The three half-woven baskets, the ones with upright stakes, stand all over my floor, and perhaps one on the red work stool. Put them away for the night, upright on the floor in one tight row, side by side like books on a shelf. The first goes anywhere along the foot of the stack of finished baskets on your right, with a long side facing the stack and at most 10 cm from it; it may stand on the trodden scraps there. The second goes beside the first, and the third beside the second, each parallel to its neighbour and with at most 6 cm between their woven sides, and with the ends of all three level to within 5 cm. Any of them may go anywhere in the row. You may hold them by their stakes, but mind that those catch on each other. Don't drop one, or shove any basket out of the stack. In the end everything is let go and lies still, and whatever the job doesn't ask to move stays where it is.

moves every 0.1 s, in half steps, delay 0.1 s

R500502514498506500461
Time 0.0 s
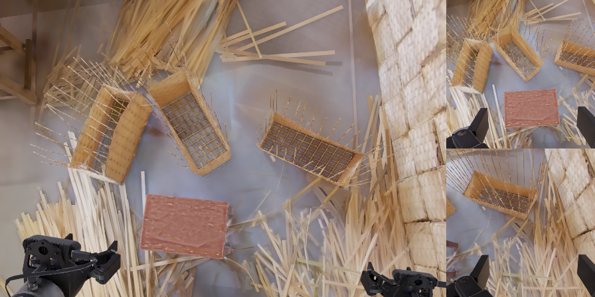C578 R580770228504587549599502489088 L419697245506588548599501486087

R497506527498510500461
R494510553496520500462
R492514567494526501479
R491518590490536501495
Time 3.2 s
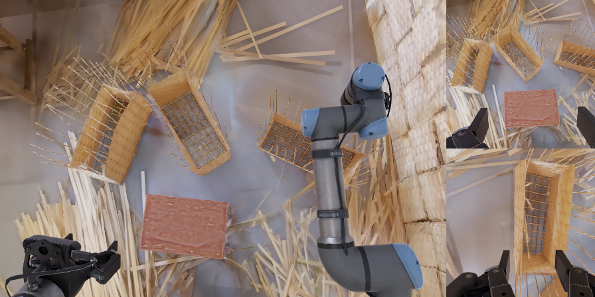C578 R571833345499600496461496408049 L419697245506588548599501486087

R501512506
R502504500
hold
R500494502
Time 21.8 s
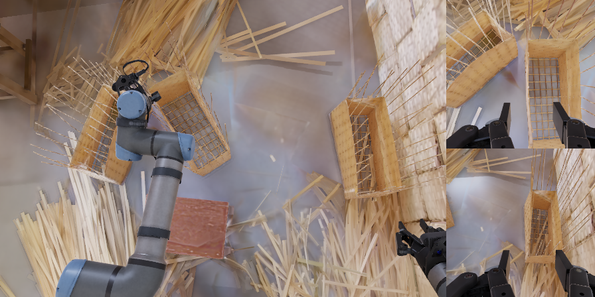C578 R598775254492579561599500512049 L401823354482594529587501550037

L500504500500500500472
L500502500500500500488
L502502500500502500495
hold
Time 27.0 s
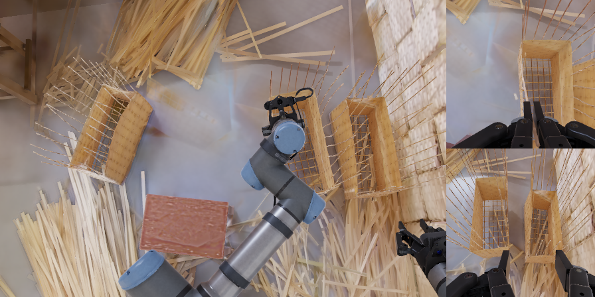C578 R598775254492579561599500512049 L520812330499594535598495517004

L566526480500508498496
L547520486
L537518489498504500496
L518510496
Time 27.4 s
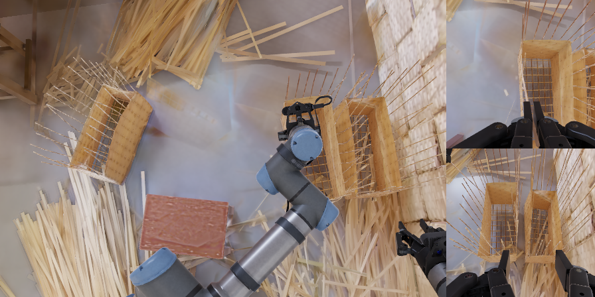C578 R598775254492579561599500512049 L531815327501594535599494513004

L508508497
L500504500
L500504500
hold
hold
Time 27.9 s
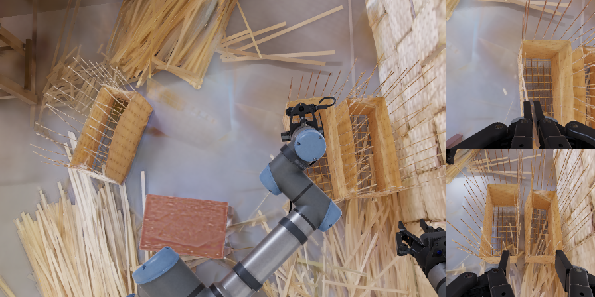C578 R598775254492579561599500512049 L533816327501594535599495512004

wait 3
L504504502
L510508503
L515510504
L515510504
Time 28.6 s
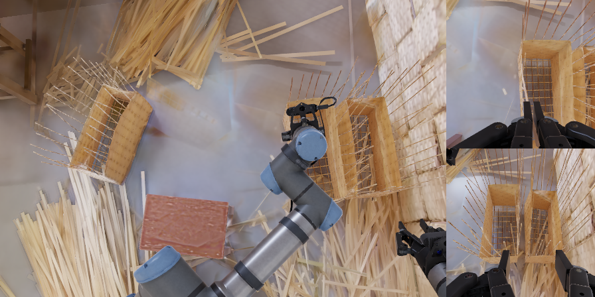C578 R598775254492579561599500512049 L534817327501594535599495512004

L514510502
L514512502
L514510502
L515510504
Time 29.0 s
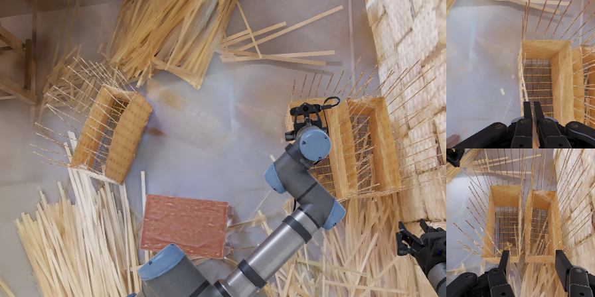C578 R598775254492579561599500512049 L536819327500594535599495512004

L510512503
L506514501
L500514500
L500512500
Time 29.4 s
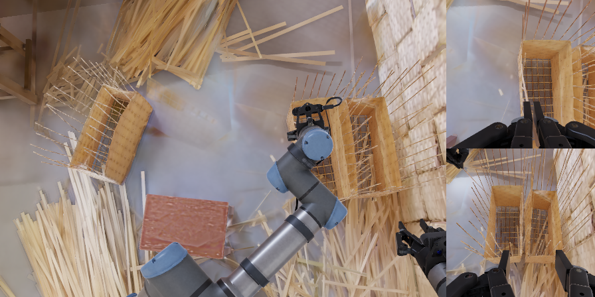C578 R598775254492579561599500512049 L538821328501594535599495512004

L500510500
L500508500
L500506498
hold
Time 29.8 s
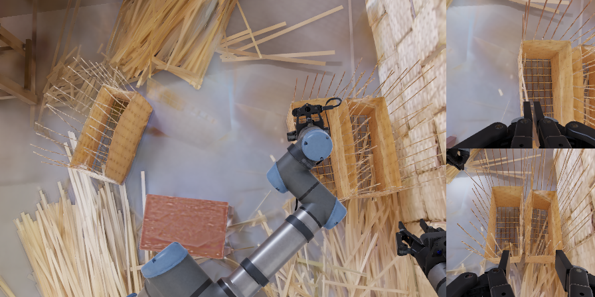C578 R598775254492579561599500512049 L538823328501594535599495512004

hold
hold
hold
L500502498500500500540
L500502498500500500540
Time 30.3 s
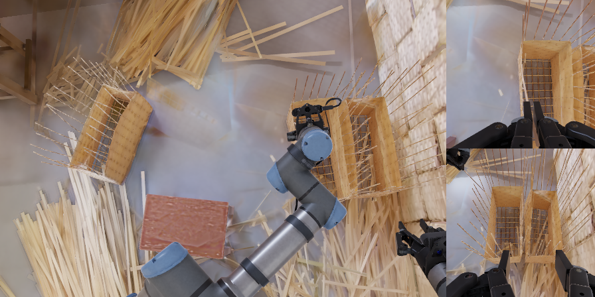C578 R598775254492579561599500512049 L538823328501594535599495512004

L500502498500500500540
L500498498500500500529
L500498500500500500516
hold
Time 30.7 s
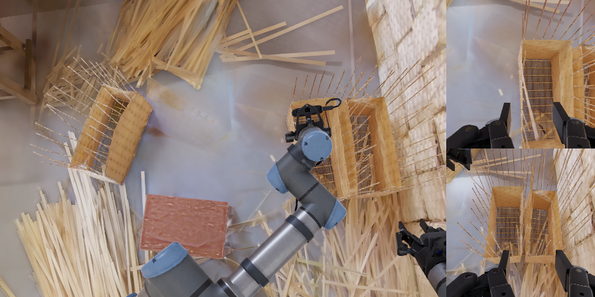C578 R598775254492579561599500512049 L538823328501594535599495512047

hold
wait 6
L499482492
L498464486
L499428472
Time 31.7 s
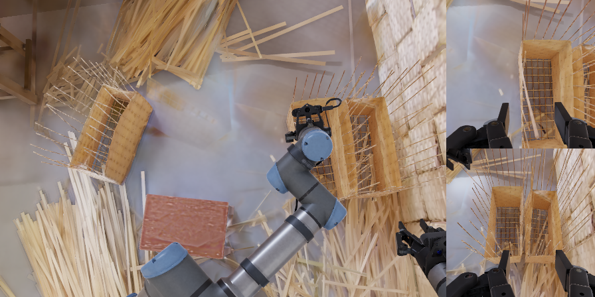C578 R598775254492579561599500512049 L537822327500594535599495512048

L502408466
L502400464
L500410468
L500444480
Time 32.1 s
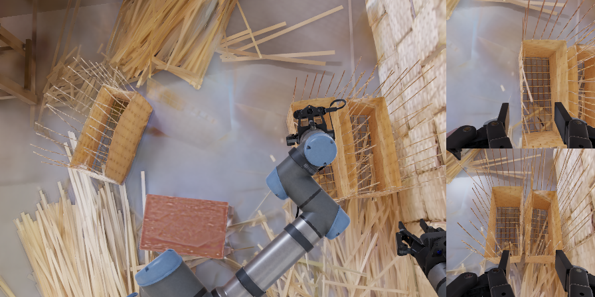C578 R598775254492579561599500512049 L537807322500594535599495512048

L501474490
hold
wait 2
L486494498
L469488498
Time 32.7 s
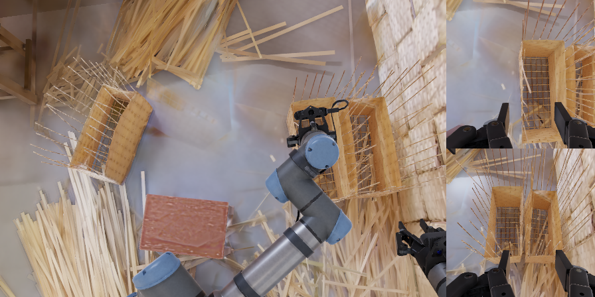C578 R598775254492579561599500512049 L537802320500594535599495512048

L437480500502502500500
L417476500
L391474501502504502500
L381472502500504502500
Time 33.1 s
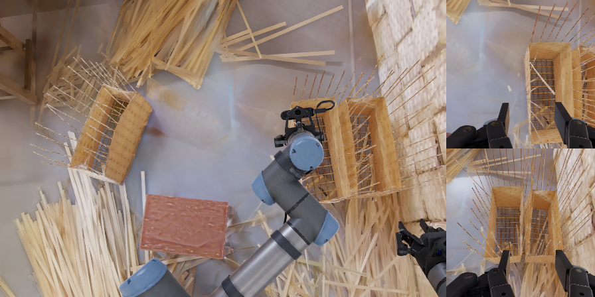C578 R598775254492579561599500512049 L526798319501593536599495511048

L372476506500506504500
L370478506500506502500
L370486508502506504500
L370488510502506502500
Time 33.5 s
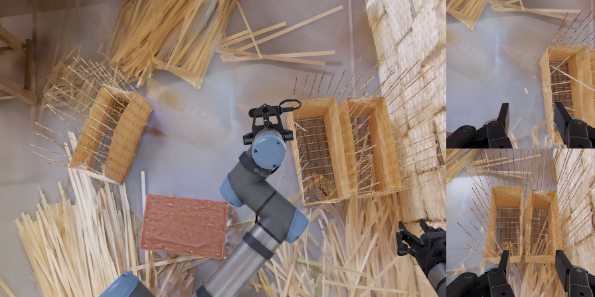C578 R598775254492579561599500512049 L504794320500593536600497508048

L370494512502506502500
L368496512502506502500
L368502512502504504500
L369502514502504504500
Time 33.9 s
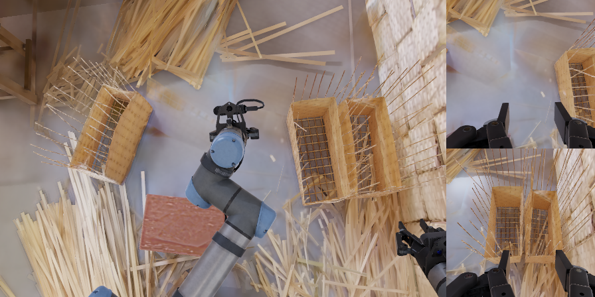C578 R598775254492579561599500512049 L480792322500593538600498504048

L369506514502506502500
L371508514502506502500
L371510514502506502500
L371512514
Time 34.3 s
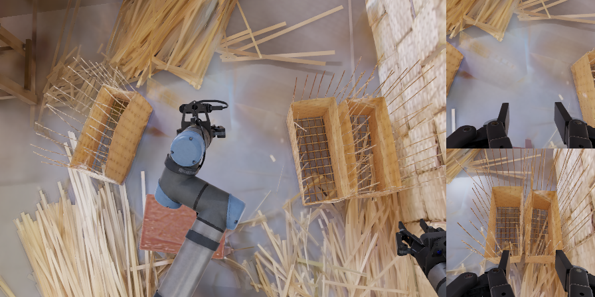C578 R598775254492579561599500512049 L457793325500592539600500501048

L368512512500504502500
L370514512502504504500
L370514512502506504500
L370516512502504504500
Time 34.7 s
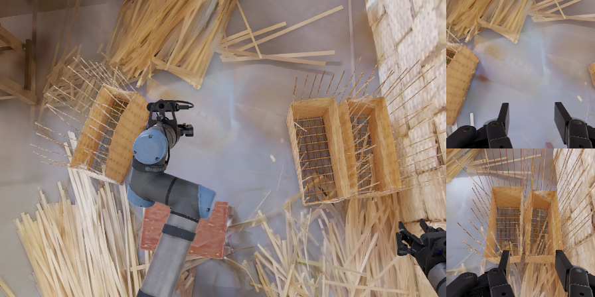C578 R598775254492579561599500512049 L434795327499591540600502498048

L368514510502504502500
L370520510502504502500
L370520510502506502500
L372522511500506504500
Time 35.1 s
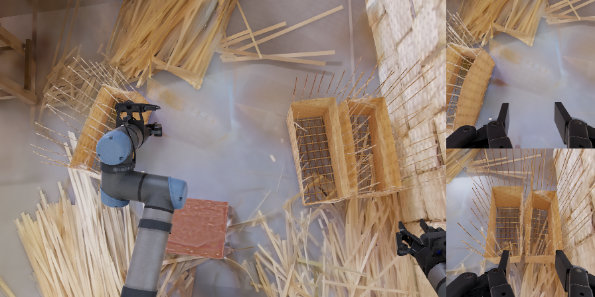C578 R598775254492579561599500512049 L410797329499591542600503495048

L370522512502506504500
L371520514502506504500
L371520514502508502500
L371520514502510502500
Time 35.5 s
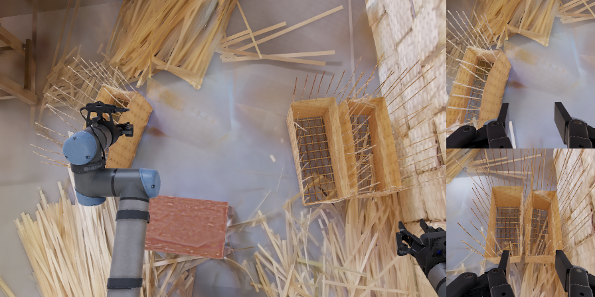C578 R598775254492579561599500512049 L387800331499590544599506491048

L371522516502510502500
L371522516502510504500
L371522520502512504500
L371520518504514502500
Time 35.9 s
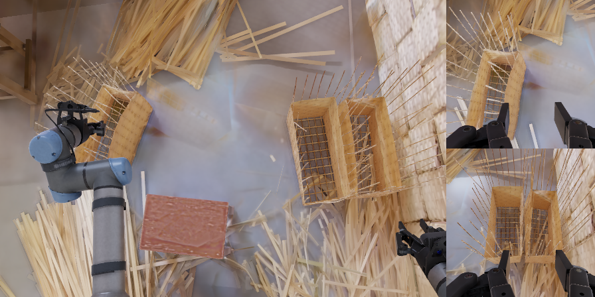C578 R598775254492579561599500512049 L364803334500589545599508485048

L372520522504514502500
L372520522504514502500
L372522524502514502500
L372522522502514502500
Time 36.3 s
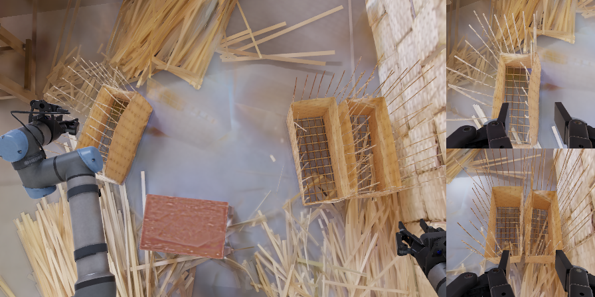C578 R598775254492579561599500512049 L341806338503588548597510477048

L384520522502512502500
L396518521502510502500
L421514516502506500500
L441512511500504500500
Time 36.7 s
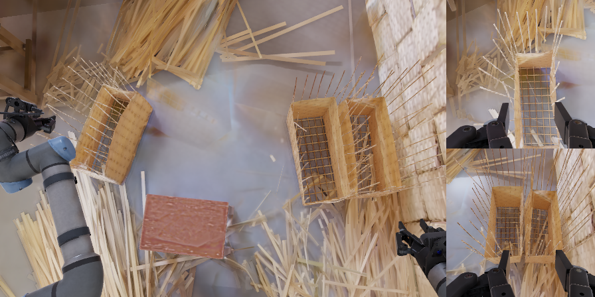C578 R598775254492579561599500512049 L321808342505587549595511470048

L470510506
L486508504
L498506498
L500504498
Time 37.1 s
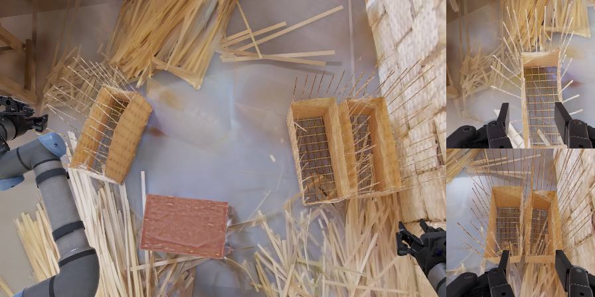C578 R598775254492579561599500512049 L315809343506587549594511469048

L500504498
L500504500
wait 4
L496516515
L494530531
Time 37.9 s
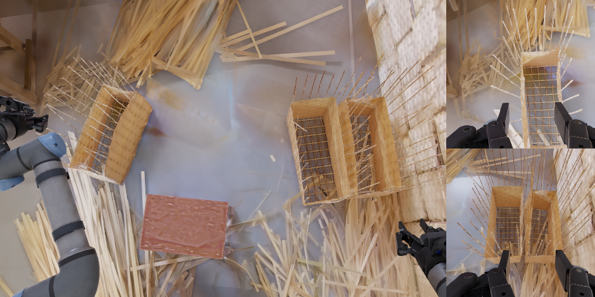C578 R598775254492579561599500512049 L315810343506587549594511469048

L497550541
L503558540
L506562535
L506558534
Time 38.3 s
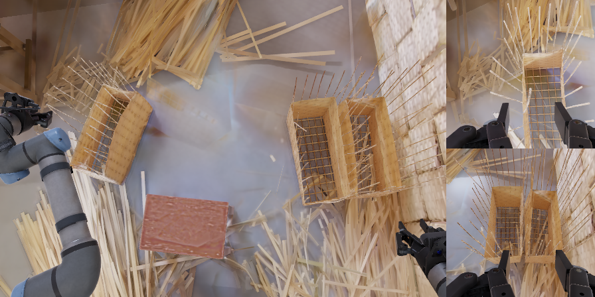C578 R598775254492579561599500512049 L314819349506587549594511469048

L505548528
L505542524
L502530518
L504522516
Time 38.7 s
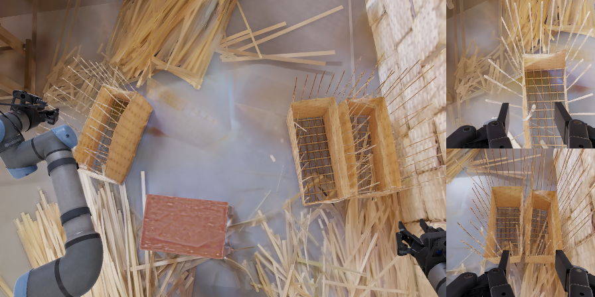C578 R598775254492579561599500512049 L315827354506587549594511469048

L503510508500500500460
L502504504500500500460
L502500502500500500460
L502500502500500500472
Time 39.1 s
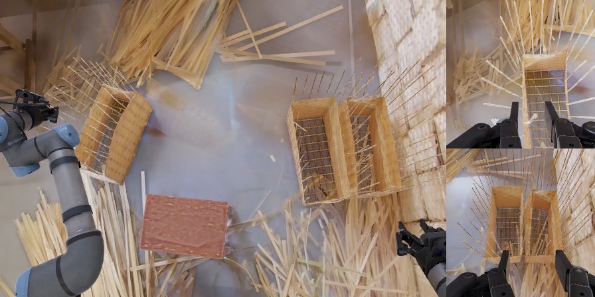C578 R598775254492579561599500512049 L315829355506587549594511469020

L502500502500500500488
L502500500500500500495
hold
hold
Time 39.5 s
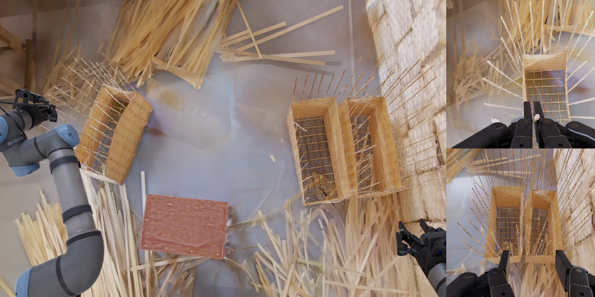C578 R598775254492579561599500512049 L315829355506587549594511469004

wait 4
L502490500
L502480500
L502464500
L500450502
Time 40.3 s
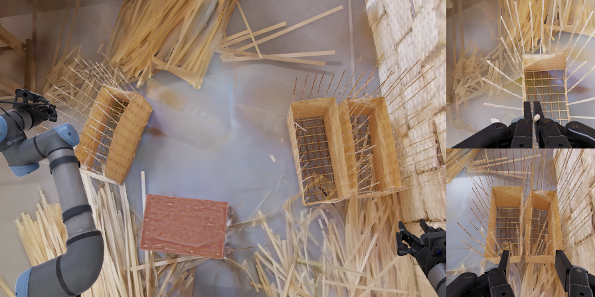C578 R598775254492579561599500512049 L315828355506587548594511469004

L500436502
L500430500
L500448500
L500472500
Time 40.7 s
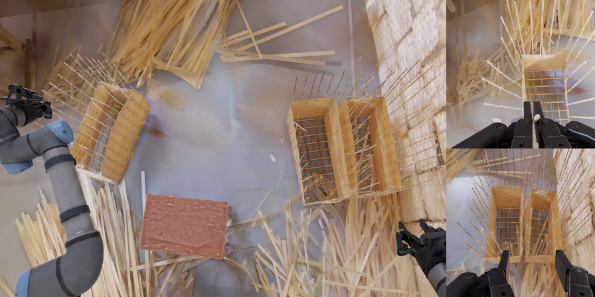C578 R598775254492579561599500512049 L315819356506587548594511469004

L498492500
L498494500
L500494500
L500494500
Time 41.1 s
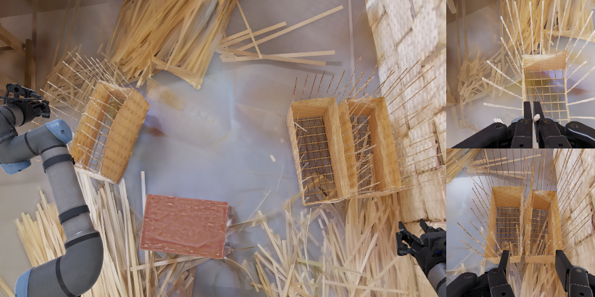C578 R598775254492579561599500512049 L315817356506587549594511469004

hold
L500496500
L500496500
hold
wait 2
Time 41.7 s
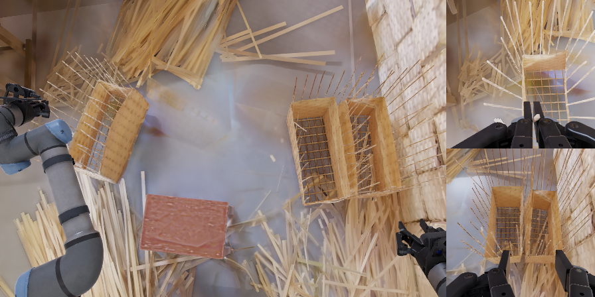C578 R598775254492579561599500512049 L315816356506587549594511469004

L508494499
L518490498
L538480497500496500496
L550476496500492500496
L570466496500490500496
L582460494500490500496
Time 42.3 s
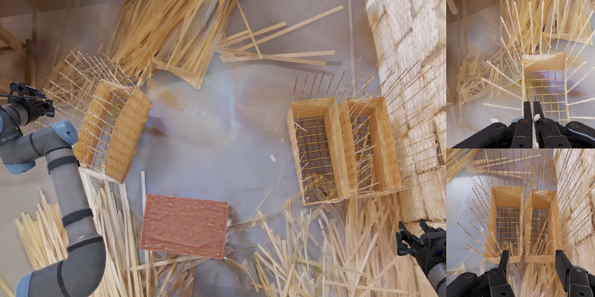C578 R598775254492579561599500512049 L322813355504587549595511472004

L602454496500488500496
L612452494500486500496
L622452495500486500496
L622452493500486500496
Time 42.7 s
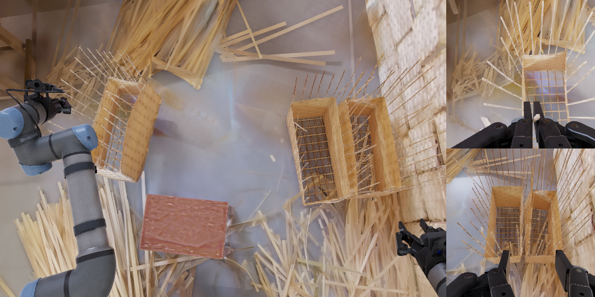C578 R598775254492579561599500512049 L340805354501587549597511479004

L622458495500486500496
L624462495502484500496
L627470497502486500496
L627472497502486500496
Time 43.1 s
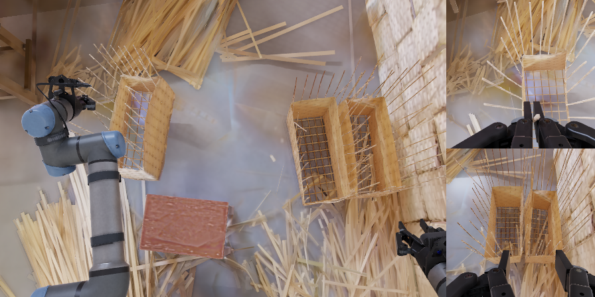C578 R598775254492579561599500512049 L363797353496587549599511488004

L627478497500486500496
L629484496500484500496
L630494494500484500496
L630500494500486500496
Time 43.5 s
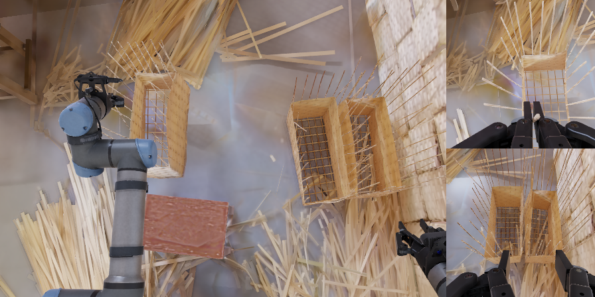C578 R598775254492579561599500512049 L386793352491587549599511498004

L628508494500486500496
L628512494500486500496
L628520490500486500496
L628524489500488500496
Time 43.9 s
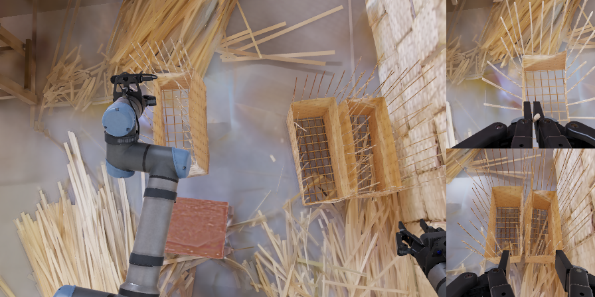C578 R598775254492579561599500512049 L409794351487586549599511507004

L625532487500490500496
L625534487500490500496
L625538483500490500496
L623538481500490500496
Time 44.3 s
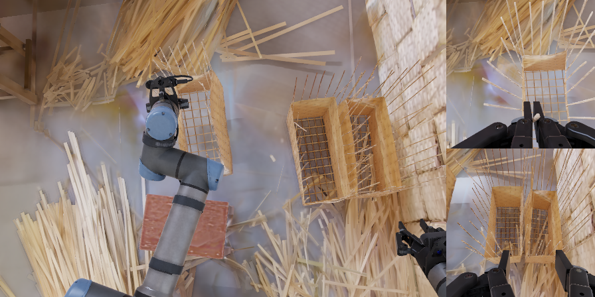C578 R598775254492579561599500512049 L432799349484586548598511513004

L622546475500494500496
L620546473
L621546467
L618544463
